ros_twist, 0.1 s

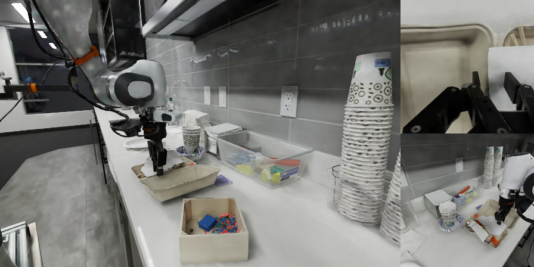R 442 58 61, 0 0 -100, 24 97 0, 37. Camera 124 -522 341, 64 73 -24, 75 -67 -3

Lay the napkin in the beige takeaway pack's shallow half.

twist: {linear: {x: 0.003, y: -0.001, z: 0.216}, angular: {x: 0.00, y: 0.00, z: 0.00}}
gripper: {position: 0.036}
